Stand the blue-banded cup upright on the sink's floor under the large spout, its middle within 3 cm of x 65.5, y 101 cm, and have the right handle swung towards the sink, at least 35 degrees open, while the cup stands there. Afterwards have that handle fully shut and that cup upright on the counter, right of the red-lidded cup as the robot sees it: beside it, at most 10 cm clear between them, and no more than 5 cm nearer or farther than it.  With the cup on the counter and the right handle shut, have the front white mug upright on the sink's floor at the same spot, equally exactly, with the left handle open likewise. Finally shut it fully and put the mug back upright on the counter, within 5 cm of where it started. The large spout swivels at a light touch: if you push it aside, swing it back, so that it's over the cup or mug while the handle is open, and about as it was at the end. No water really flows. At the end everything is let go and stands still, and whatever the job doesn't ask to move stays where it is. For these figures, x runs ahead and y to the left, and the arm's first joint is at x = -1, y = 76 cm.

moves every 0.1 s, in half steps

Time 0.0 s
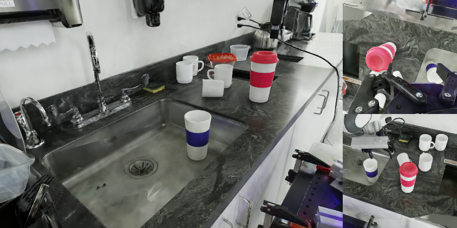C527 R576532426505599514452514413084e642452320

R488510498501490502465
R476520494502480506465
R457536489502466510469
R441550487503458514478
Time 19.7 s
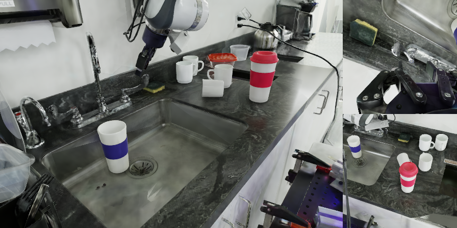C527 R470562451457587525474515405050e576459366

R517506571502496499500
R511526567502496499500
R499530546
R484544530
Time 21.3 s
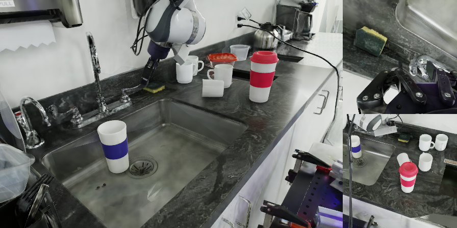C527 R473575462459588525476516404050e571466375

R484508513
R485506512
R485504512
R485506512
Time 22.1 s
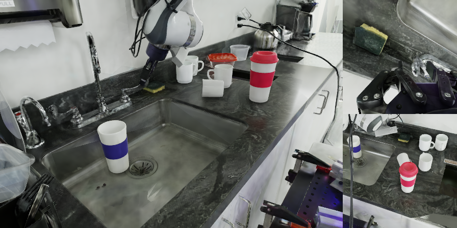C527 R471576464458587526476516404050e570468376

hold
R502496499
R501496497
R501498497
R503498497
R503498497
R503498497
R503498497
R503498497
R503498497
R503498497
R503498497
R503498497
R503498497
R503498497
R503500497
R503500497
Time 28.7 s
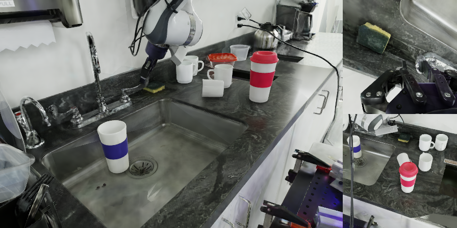C527 R470575466458587527474517405034e570468376

R489508517
R493508516
R493506516
R493506516
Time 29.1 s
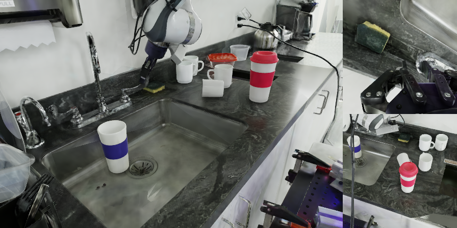C527 R470575466458587525476516404034e570469377

R493506516
R502482506503500501516
R510456494503500501516
R519434473501502502513
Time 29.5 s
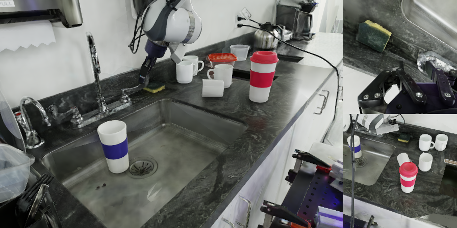C527 R470574466458587525476516404046e570469377

R529416448496506501500
R528436414487514499500
R527462388480520497500
R522488375477524496500
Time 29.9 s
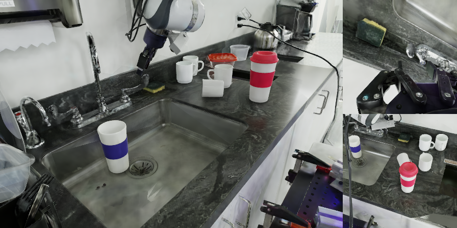C527 R470565458458588524472512405051e574463371

R521500401481520497500
R514516409484518498500
R505524414484518498500
R496532409484518498500
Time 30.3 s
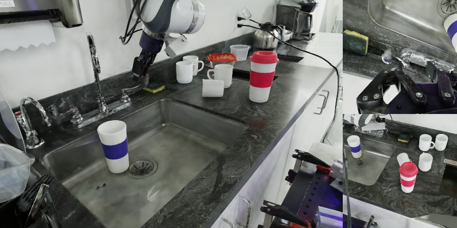C527 R468568446461590520465505407051e574461367

R496524424488516496500
R490528425488516498500
R486532426488516498500
R480540422488516498500
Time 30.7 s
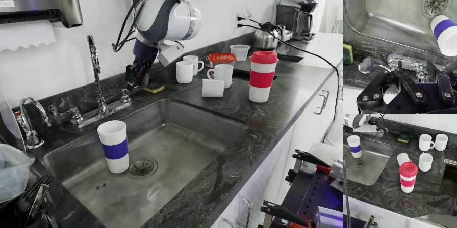C527 R465572435462591517459500409051e572461364

R484536438490514497500
R480540439491514499500
R477540442491516499500
R474538446493516498500
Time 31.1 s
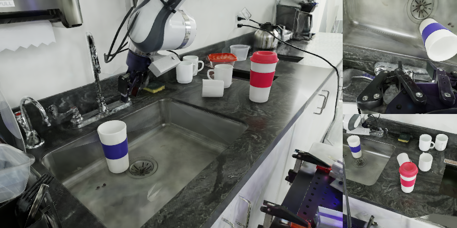C527 R461578425465593514455496411051e569463362

R473534448494514500500
R477522464496510501500
R481518473499510503500
R484514481499510503500
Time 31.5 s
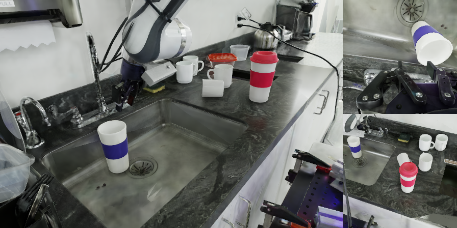C527 R458583419466593512452494412051e566464360

R484512481499510503500
R485510482498510501500
R485510484498508501500
R486508486498508501500
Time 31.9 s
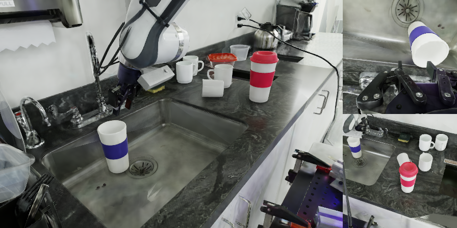C527 R456584416466593512451493413051e565465360

R488510485498508501500
R488508485498508501500
R490506487499508503500
R493504492499506503500
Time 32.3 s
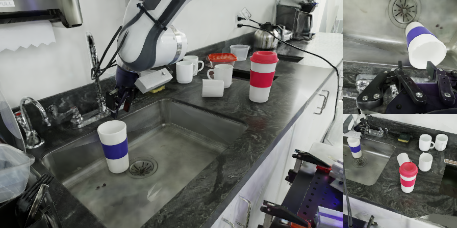C527 R455586414466593512450492414051e563466359

R496500495499506503500
R497498497
R497498497499506503500
R497498497499506503500
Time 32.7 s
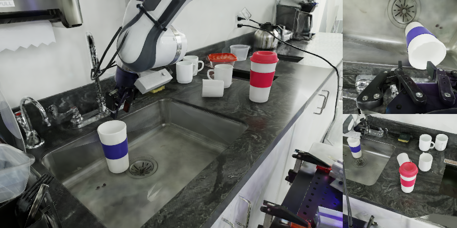C527 R455586414466593512449492414051e563466359

R497498497
hold
hold
hold
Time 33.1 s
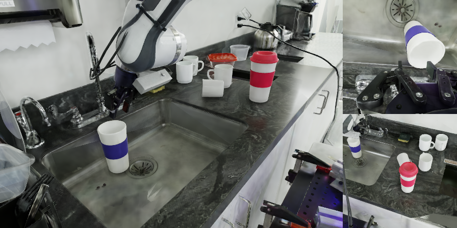C527 R454586414465593512448491415051e563466359

hold
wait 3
R501520502
R497538503
R496556506
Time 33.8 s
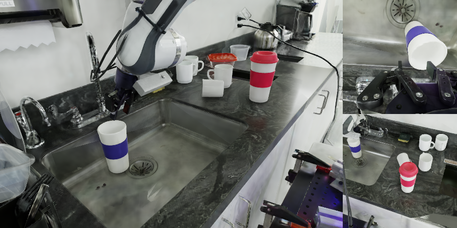C527 R454587414466593512447491416051e562467359

R491566506
R488566507
R482564509
R483542511
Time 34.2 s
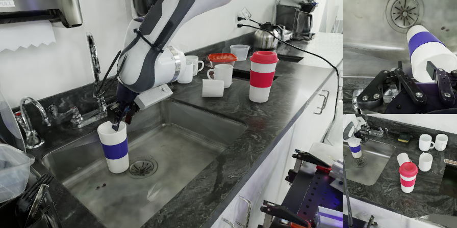C527 R455597414466593513445492417051e558472360

R484522508501494502500
R486506508501494502460
R488496503499494503460
R490494502498494501460
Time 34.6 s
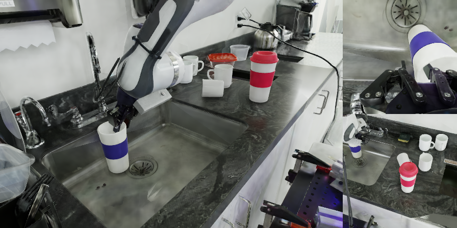C527 R454600415466593514445493417038e556474361

R492496501498494501462
R496498501498494501471
R500502500497496499479
R502502499499498498488
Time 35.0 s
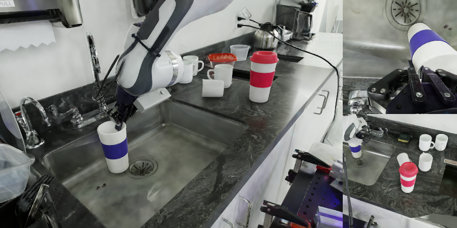C527 R453600416465593513447492415009e556474362

R501502497499498498491
R501502497499500498491
R501502497499500498491
hold
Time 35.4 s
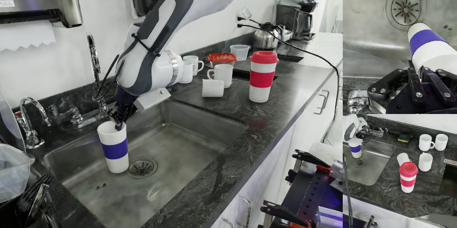C527 R453600416465593512448492415009e556474363

hold
hold
hold
R509484496
R517466493
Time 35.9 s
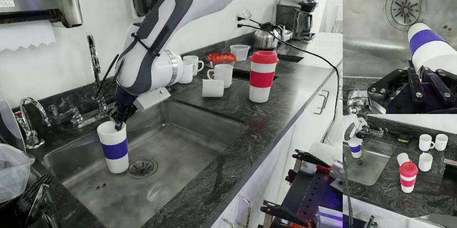C527 R453600416465593512448492415009e556474363

R524448490
R530430488
R527432492
R523440493
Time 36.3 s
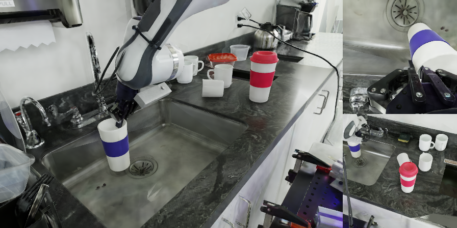C527 R454596415466594511448491415009e558472361

R522454496
R518466497
R516470498
R512472497
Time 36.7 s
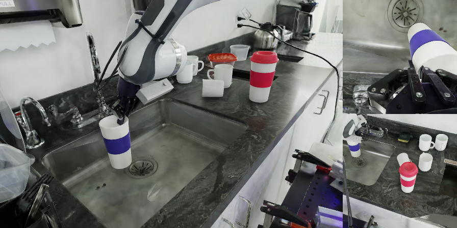C527 R456593414467594511448492415009e560469361

R506478500
R502486499
R500496500
R496502501
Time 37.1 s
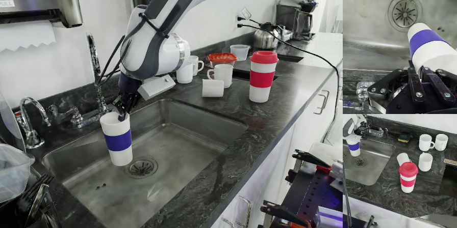C527 R457590414466593512448492415009e563467360

R495506504
R493504505
R493504505
R493504505
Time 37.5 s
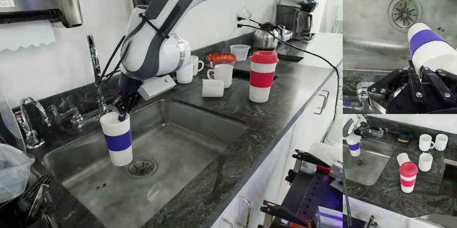C527 R457590414466593512448492415009e563467360

R495504504
R495506504
R494506502
R496504501
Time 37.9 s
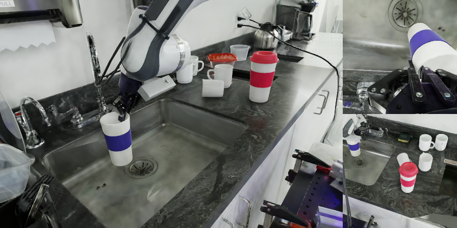C527 R457591414466593512448492415009e562467360

R494502502
R494500502
R494498502
R494498502
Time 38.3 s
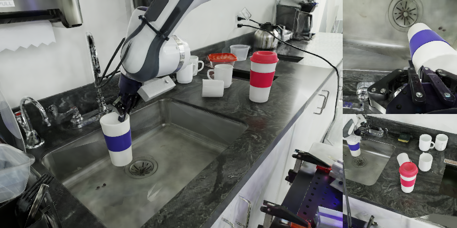C527 R457591414466593513448492415009e562468360

hold
hold
hold
hold
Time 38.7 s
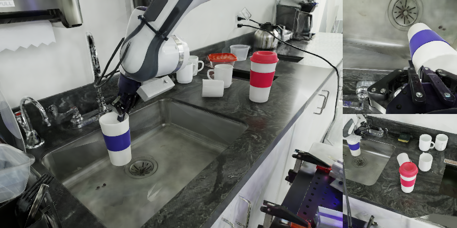C527 R456591414465593513448492415009e562468360

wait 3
R523488508500502500491
R541476518500506500491
R564460526500510500491
R584446529498512501491
R598436526498514501491
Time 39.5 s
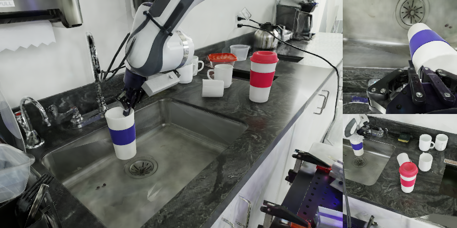C527 R460589419466593515444493417009e564466360

R584446512497510499491
R600438514497512499491
R617430519496514500491
R638418529496518500491
